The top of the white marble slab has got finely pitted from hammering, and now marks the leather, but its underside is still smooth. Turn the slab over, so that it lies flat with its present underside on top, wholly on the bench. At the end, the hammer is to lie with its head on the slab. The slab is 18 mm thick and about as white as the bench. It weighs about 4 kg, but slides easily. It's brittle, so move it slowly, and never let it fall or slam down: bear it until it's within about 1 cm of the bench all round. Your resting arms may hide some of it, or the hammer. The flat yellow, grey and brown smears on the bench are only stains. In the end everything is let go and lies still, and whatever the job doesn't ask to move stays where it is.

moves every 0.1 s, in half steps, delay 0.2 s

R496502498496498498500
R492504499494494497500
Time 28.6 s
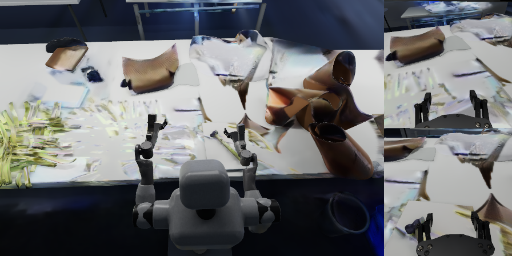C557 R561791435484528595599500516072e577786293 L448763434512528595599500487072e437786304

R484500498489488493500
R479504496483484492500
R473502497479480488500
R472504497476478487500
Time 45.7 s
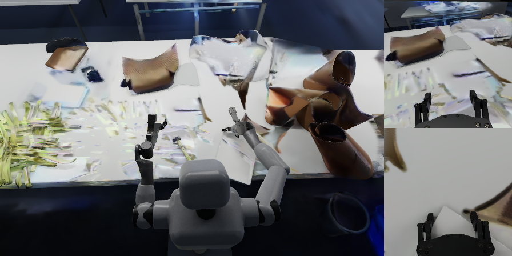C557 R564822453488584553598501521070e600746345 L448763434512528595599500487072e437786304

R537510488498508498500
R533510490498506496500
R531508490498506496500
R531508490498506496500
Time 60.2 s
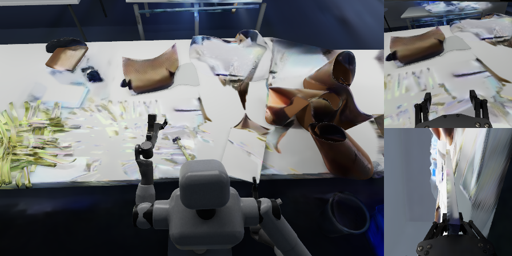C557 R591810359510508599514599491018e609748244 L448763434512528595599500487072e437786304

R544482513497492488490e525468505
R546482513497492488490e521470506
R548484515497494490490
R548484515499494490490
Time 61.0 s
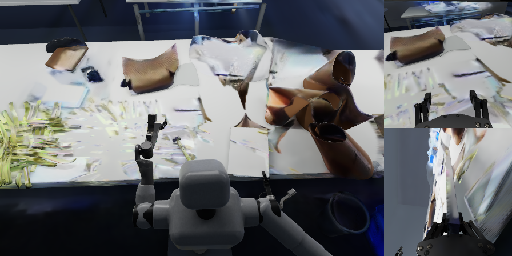C557 R604803365496510599528596491018e620736249 L448763434512528595599500487072e437786304

R553484520501494490490
R555482522501494490490
R555480524503494488490
R555480526503494488490e509492511
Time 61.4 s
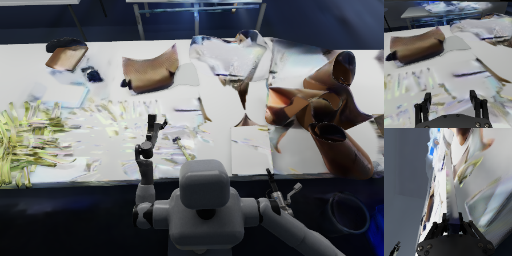C557 R610800369488511599534594493018e624732252 L448763434512528595599500487072e437786304

R555480526503494488490e507496509
R553478528503494488490
R556476530505496489490
R556476532505496489490
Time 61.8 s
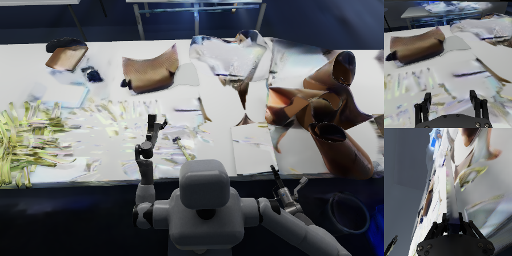C557 R616798373481512597541591497018e626730256 L448763434512528595599500487072e437786304

R556474534505494487490
R557472538507494487490
R555472538507496487490e511504523
R553470538507496489490e509506523
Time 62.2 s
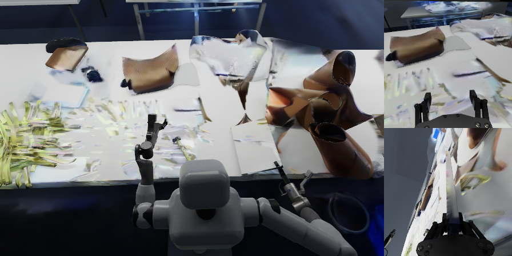C557 R622795378473512595547588502018e629728261 L448763434512528595599500487072e437786304

R555468540507496489490
R555466542509494487490
R553464544511494487490
R551464545511496489490
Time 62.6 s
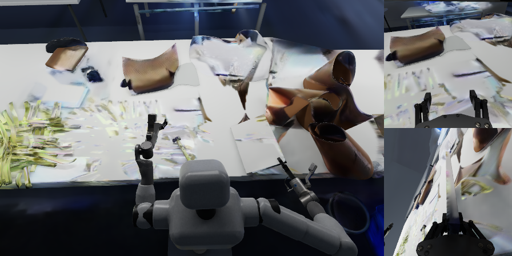C557 R627792383465513593553585508018e632728266 L448763434512528595599500487072e437786304

R547464543511494489490
R545460545513494487490
R544456547512492485490
R539456544515494486490
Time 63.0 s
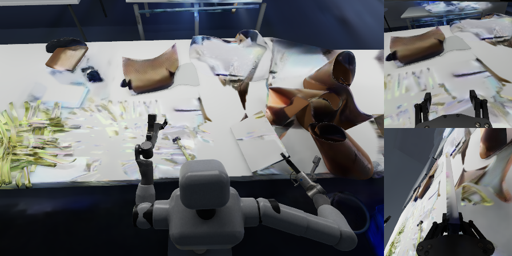C557 R631789389458513590559579517018e634727275 L448763434512528595599500487072e437786304

R535456540515494486490e504504534
R530458531515496488490
R525458527515500488490
R523462522513502492490
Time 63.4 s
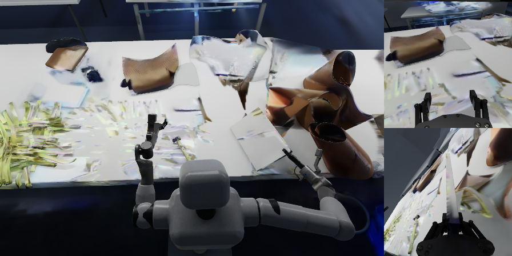C557 R633785394451513586564572526018e636727281 L448763434512528595599500487072e437786304

R522464520511504495490
R522468518512504497490
R522470516510504497490
R522470514510506497490
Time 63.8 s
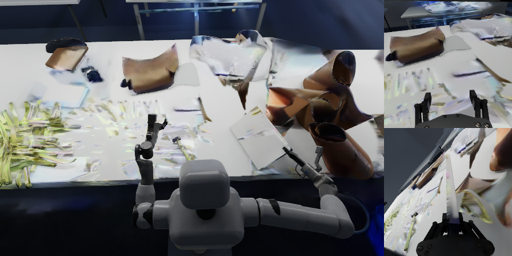C557 R633783395449512585566568530018e636727283 L448763434512528595599500487072e437786304

R522470514510506497490
R522474514508506499490
R524476513508506499490e500506496
R524476513506506499490e500506496
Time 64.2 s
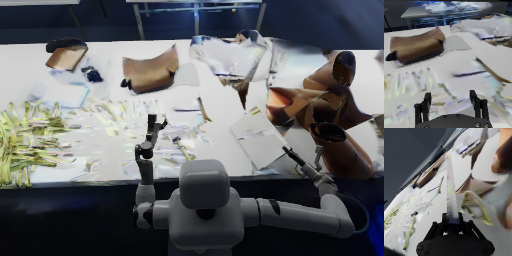C557 R633783395448511585567567532018e636727283 L448763434512528595599500487072e437786304

R524476513506508501490
R526476513506508501490
R519480512506506499490
R519480510506506499490
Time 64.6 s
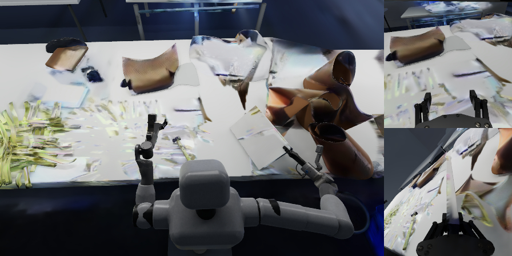C557 R633782395448511585568566532018e636728282 L448763434512528595599500487072e437786304

R519480510506506499490
R515486508
R513488509
R513488509
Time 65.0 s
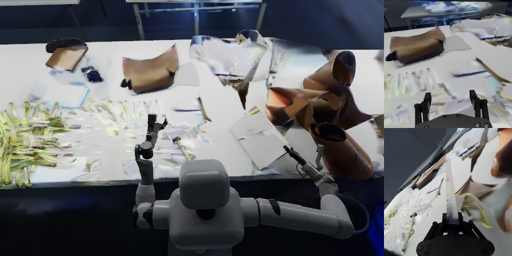C557 R634781396449511585568566532018e636728282 L448763434512528595599500487072e437786304

R511492505
R511494505
R511494505
R508494503
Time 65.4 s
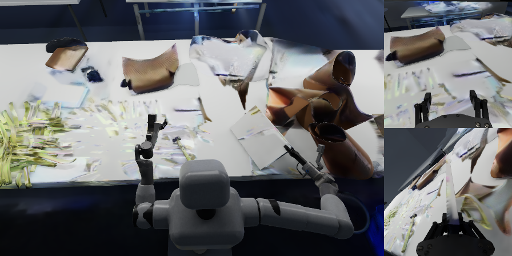C557 R634781396450510586568565532018e636728282 L448763434512528595599500487072e437786304

R508494503
R508494503
R508494503
R506494503
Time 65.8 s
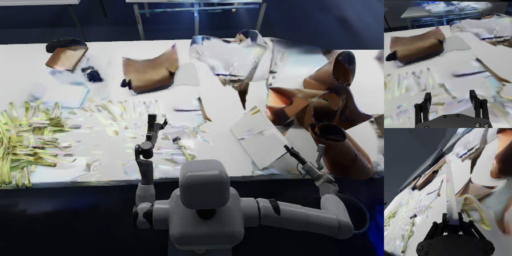C557 R635780396450510586568565532018e636728283 L448763434512528595599500487072e437786304

R506494503
R506496501
R504496502
R504496502
R504498502
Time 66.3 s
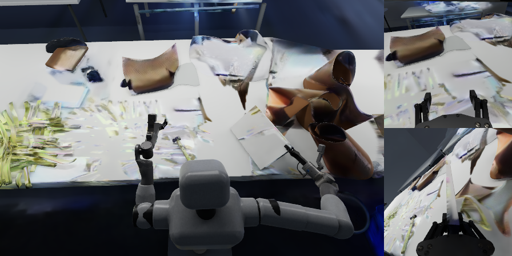C557 R635780396450509586568565532018e636728282 L448763434512528595599500487072e437786304

R504498502
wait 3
R500498500
R496496500502500498490
R494496499504500496490
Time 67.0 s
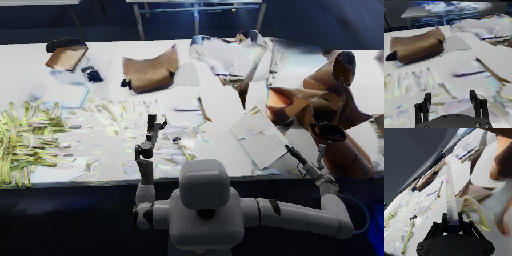C557 R635780396451509586568565532018e636728282 L448763434512528595599500487072e437786304

R492496497503498494490
R487498491505498491490
R482496486507500489490
R476498481507500487490
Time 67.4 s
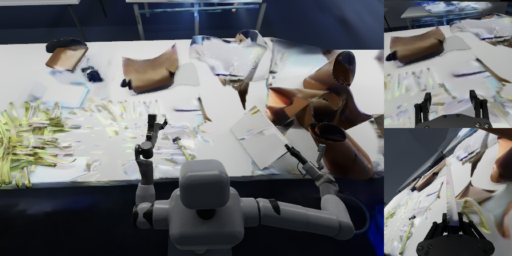C557 R634778396451508587571561535018e635727280 L448763434512528595599500487072e437786304

R473498479508500485490
R467498476510498481490
R458500470510498479490
R450504467509500475490e482510444
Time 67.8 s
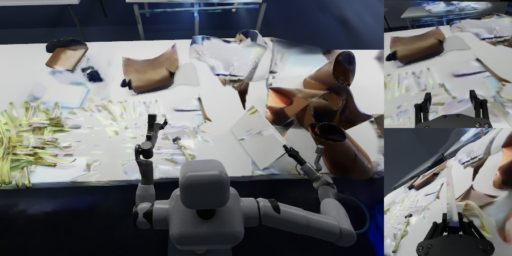C557 R630774393452505587577550540018e634728274 L448763434512528595599500487072e437786304

R446508464509500473490e479508442
R439510461507498473490
R437516461507498473490
R437520459507498471490
